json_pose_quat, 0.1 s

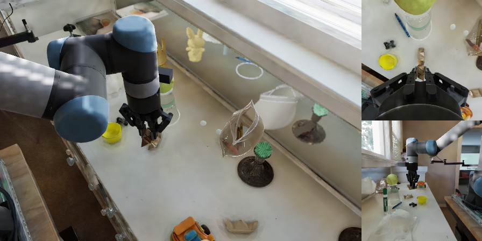R 440 -44 82, 0 0 -100, 61 -79 0, 19. Camera 235 -464 629, 40 55 -74, 81 -59 0
{"arm": {"position": [0.440, -0.044, 0.082], "rotation": [0.002, -0.946, -0.323, -0.002], "gripper": 0.019}}

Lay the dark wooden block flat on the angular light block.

{"arm": {"position": [0.451, -0.036, 0.077], "rotation": [0.001, -0.946, -0.323, -0.002], "gripper": 0.000}}
